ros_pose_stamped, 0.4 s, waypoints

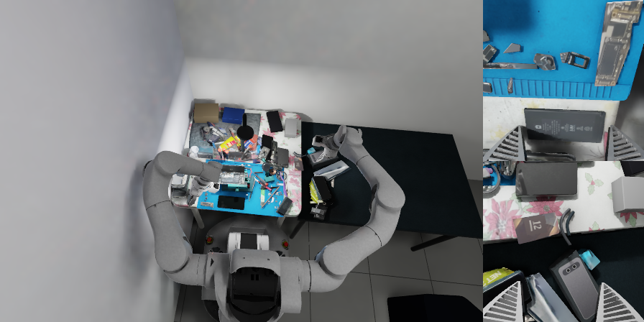R 662 -357 157, 30 6 -95, 94 -17 29, 80. L 436 324 16, 0 39 -92, -100 1 0, 88. Camera -100 38 1399, 48 2 -87, 5 -100 1
right_pose: {position: {x: 0.6618, y: -0.3569, z: 0.1568}, orientation: {x: 0.754, y: 0.638, z: 0.138, w: 0.076}}
right_gripper: {position: 0.0804}
left_pose: {position: {x: 0.4356, y: 0.3243, z: 0.0161}, orientation: {x: -0.689, y: 0.697, z: 0.141, w: 0.142}}
left_gripper: {position: 0.0883}

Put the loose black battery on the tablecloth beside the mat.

right_pose: {position: {x: 0.6621, y: -0.3567, z: 0.1571}, orientation: {x: 0.753, y: 0.639, z: 0.139, w: 0.076}}
right_gripper: {position: 0.0816}
left_pose: {position: {x: 0.4323, y: 0.3099, z: 0.0656}, orientation: {x: -0.687, y: 0.699, z: 0.141, w: 0.141}}
left_gripper: {position: 0.0880}
